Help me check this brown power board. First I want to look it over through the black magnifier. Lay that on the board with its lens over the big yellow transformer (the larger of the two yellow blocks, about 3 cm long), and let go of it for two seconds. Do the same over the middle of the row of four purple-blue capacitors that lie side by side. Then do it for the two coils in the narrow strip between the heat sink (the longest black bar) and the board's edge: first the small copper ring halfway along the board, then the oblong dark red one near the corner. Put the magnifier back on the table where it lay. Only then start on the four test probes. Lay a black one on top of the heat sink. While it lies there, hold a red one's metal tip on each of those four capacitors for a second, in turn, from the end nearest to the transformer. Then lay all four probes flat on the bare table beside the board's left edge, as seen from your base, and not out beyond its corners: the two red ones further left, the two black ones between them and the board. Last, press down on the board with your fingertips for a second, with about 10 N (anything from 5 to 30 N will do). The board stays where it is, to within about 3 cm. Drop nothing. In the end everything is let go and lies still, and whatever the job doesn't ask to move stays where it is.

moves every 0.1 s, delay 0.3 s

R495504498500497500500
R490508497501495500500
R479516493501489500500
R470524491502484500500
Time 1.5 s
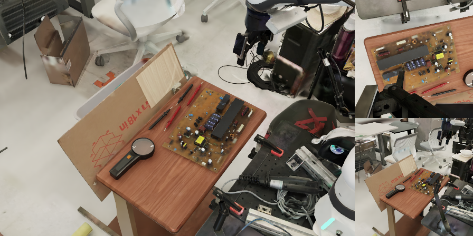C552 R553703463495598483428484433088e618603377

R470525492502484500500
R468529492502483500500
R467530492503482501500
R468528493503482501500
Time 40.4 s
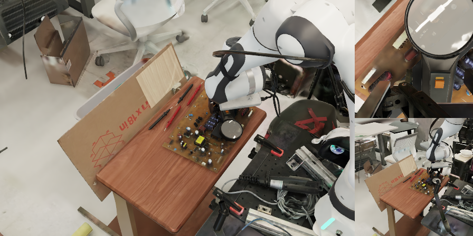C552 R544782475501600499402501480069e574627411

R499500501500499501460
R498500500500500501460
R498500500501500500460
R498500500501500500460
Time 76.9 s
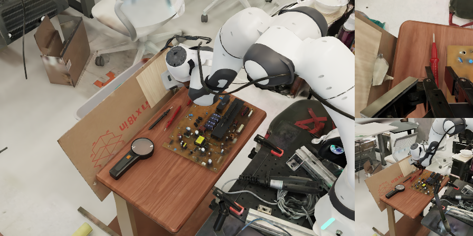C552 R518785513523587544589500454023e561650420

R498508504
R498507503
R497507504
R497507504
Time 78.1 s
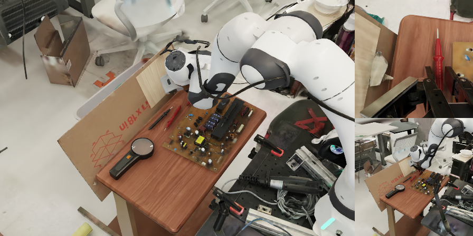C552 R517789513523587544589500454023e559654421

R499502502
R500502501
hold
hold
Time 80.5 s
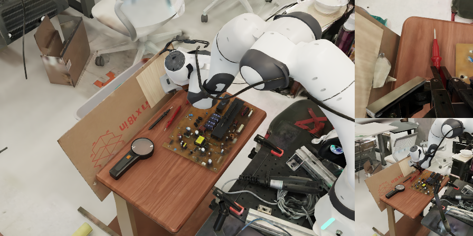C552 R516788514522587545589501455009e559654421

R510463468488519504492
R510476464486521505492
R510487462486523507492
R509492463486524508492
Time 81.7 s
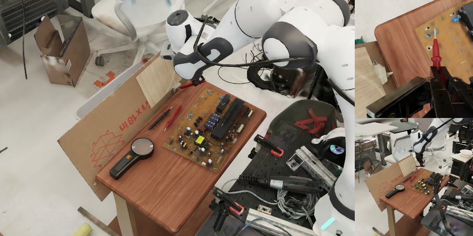C552 R517768503520597515550503413009e570638419

R505489459493522519492
R505489459494521520492
R506490458495520521492
R507490458496519522492
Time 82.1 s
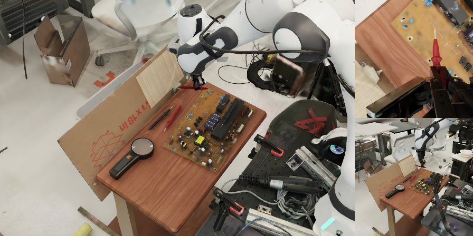C552 R518766495508600503527501404009e575632419

R508490458498516523492
R510490458499514523492
R512490459500513523492
R513490461502512523492
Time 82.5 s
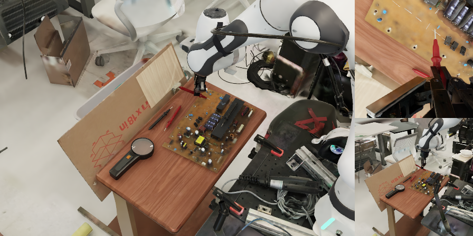C552 R517765487487599499506500400009e583626418

R514493466503510520492
R515495474503507514492
R514499477503507512492
R509502484502505509492
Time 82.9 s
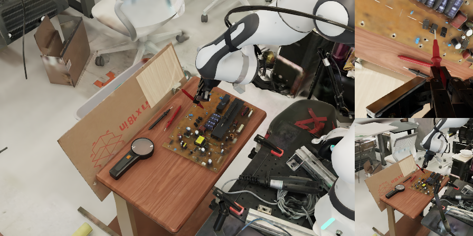C552 R516763477461592503490499401009e593622419

R505509487501503507492
R502514492501501505492
R500517493
R499516493
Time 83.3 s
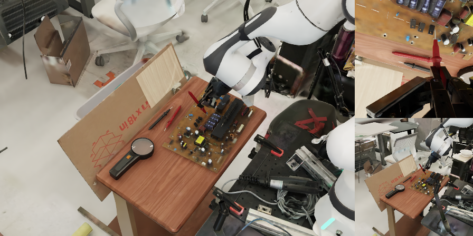C552 R519761471451587509482500402009e607624425

R498514494
R497511497
R497510499
R497508500
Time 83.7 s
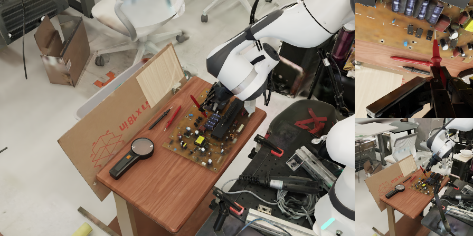C552 R520766470449585510480499402009e614631433

R498505501
R498503501
R499502501
hold
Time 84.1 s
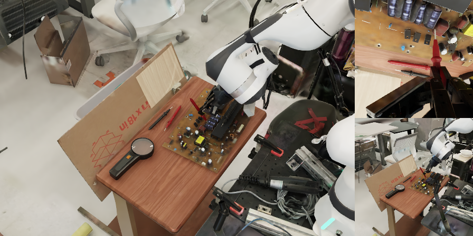C552 R520768469448585510480499402009e615635436

hold
hold
hold
hold
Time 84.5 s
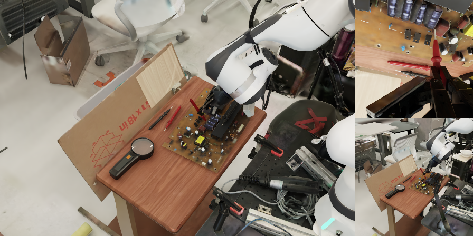C552 R520769469448585510481500402009e616636437

hold
hold
hold
hold
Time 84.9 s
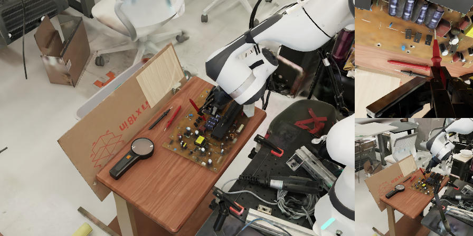C552 R520769469448585510482500402009e616637438

R501501500
R501504500
R501506500
R501508499
R500509500
R500510500
R501509501
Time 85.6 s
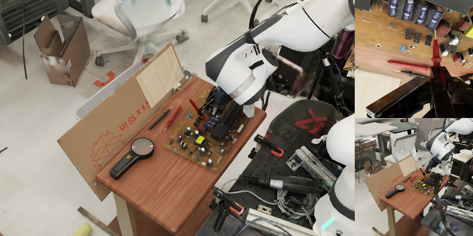C552 R520770469448585510482500402009e616637438

R502509501
R502507502
R501505502
R501504502
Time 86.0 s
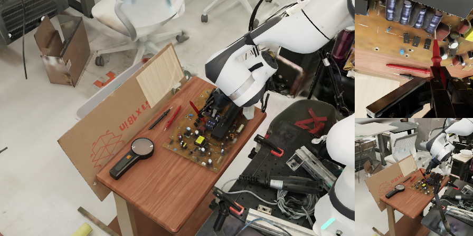C552 R520771469448585510481500402009e617640440

R501504502
R501504502
R501504502
R501504501
R502504501
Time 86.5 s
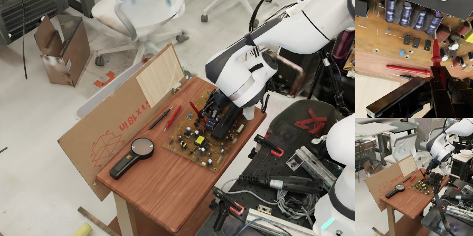C552 R520772469448585510481500402009e617641440

R502504501
R503503501
R503503501
R503503501
